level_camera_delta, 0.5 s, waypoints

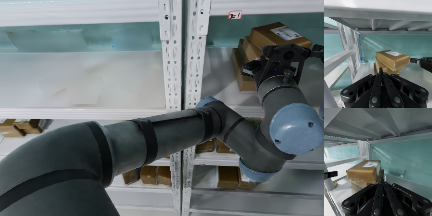R 446 349 549, -47 16 87, 88 1 47, 0. L 265 343 496, 19 19 96, 98 0 -20, 0. Camera 514, -4 73 69, 100 6 0

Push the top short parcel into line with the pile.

R501497500500500500500 L501501500500500500501
